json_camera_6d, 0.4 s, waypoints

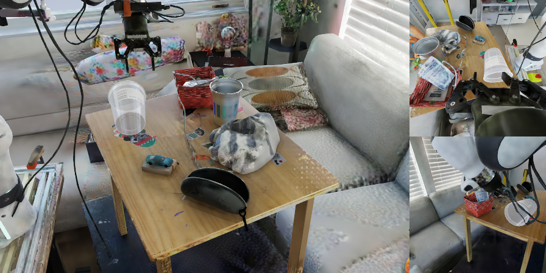R -195 -203 1165, 14 97 -18, -98 11 -18, 75. Camera 647, 0 -81 -58
{"arm": {"position": [-0.195, -0.203, 1.165], "rotation": [0.152, -0.198, -0.968, -0.979, 0.105, -0.175], "gripper": 0.075}}

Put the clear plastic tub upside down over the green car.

{"arm": {"position": [-0.211, -0.157, 1.089], "rotation": [0.216, 0.353, -0.910, -0.975, 0.123, -0.184], "gripper": 0.088}}
